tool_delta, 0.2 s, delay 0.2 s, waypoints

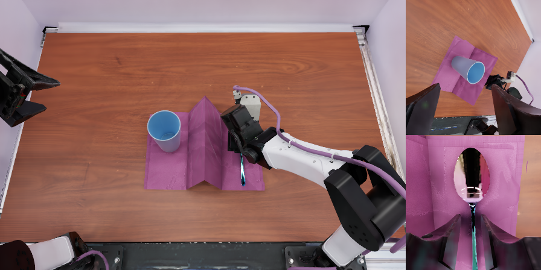R 106 829 328, -2 81 58, 100 2 0, 26. L -327 538 316, 27 72 64, 62 -64 45, 64. Camera 851, 0 92 38, 100 0 0

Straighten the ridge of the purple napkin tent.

R503502492498495498500 L500500500500500501499
